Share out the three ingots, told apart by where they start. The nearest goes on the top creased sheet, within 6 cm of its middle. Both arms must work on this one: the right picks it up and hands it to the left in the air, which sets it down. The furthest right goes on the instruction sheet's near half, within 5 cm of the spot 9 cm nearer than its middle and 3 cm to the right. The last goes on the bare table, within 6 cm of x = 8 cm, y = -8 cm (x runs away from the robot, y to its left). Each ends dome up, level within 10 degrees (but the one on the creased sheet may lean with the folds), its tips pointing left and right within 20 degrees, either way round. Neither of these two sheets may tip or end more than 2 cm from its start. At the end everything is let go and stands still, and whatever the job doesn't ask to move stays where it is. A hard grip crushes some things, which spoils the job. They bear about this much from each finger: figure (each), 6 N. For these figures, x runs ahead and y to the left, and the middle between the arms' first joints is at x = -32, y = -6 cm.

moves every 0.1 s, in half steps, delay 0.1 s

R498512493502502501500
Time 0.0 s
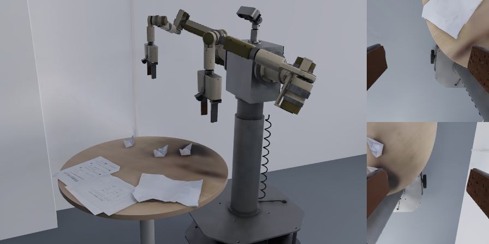C521 R456629778499600500468500595084 L525629602502600500465501594084

R496544477508504501500
R497586454514504503500
R508624431516504504500
R527654412516504504500
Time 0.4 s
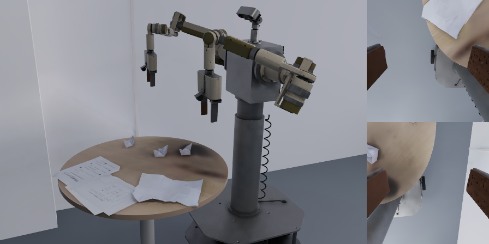C521 R456650767496599509475490596084 L525629602501600500465501594084

R555674394512500502500
R590680381506496502500
R624674375498496499500
R649654375491496495500
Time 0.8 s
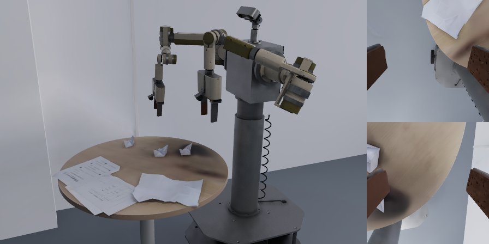C521 R472682744494599512477487596084 L525629602501600500465501594084

R658626385486496493500
R652594402484498490500
R626562427488498491500
R578532456491498495500
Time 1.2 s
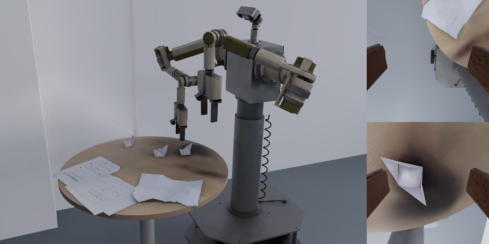C521 R502703723499600502476498597084 L525629602501600500465501594084

R530512483
R503502497
hold
hold
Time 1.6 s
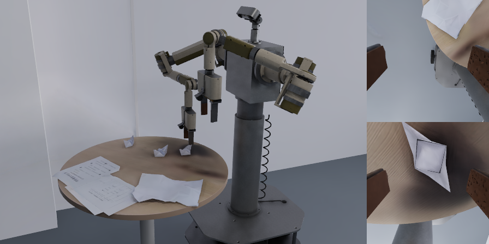C521 R507704720501600499475501597084 L525629602501600500465501594084

hold
R496534499
R496594501
R503606510
R509554510
R505512504
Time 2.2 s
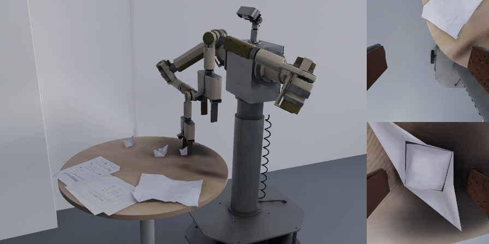C521 R506720721500600500475500597084 L525629602501600500465501594084

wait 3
R500502500
R500504500
R500504500
R500504500
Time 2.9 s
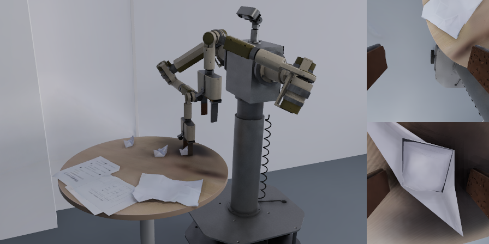C521 R506721721500600500475500597084 L525629602501600500465501594084

R500504500
hold
R500504500
R500504500
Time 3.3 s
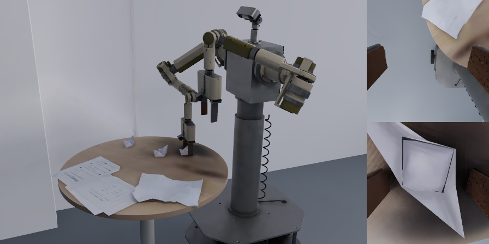C521 R506721721500600500475500597084 L525629602501600500465501594084

R500504500
R500504500
R500504500
R500504500
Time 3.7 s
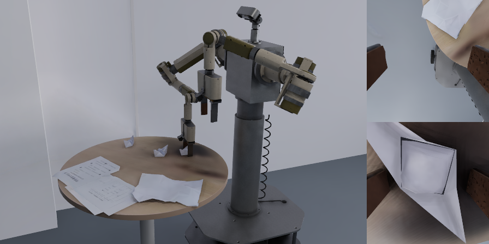C521 R506722721500600500475500597084 L525629602501600500465501594084

R500500500
hold
hold
R499498502
R501496503
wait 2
R498502499500500500469
R499502497502500501469
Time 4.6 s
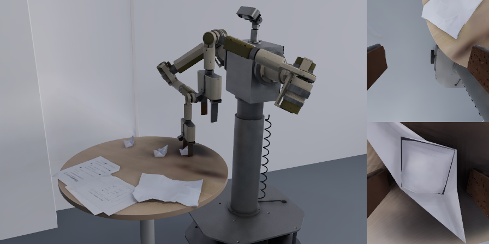C521 R506722721500600500475500597063 L525629602501600500465501594084

R501502498502500501484
R501500498500500500492
hold
hold
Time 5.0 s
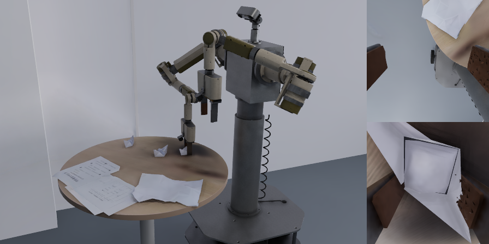C521 R506722721500600500475500597049 L525629602502600500465501594084

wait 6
R500464500
R500426500
R496414499
R494414498
